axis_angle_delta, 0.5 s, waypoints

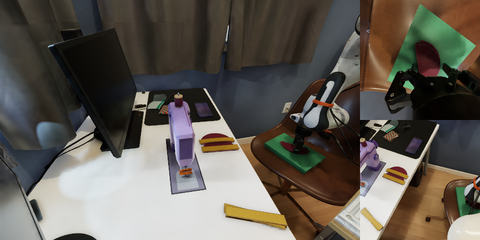R 381 -235 -217, 0 0 -100, -49 87 0, 89. Camera 98 691 460, 74 -39 -55, -48 -88 -2

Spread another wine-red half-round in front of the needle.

position: -0.1 0.3 0.2; rotation: 0.01 0.02 1.00 7.4
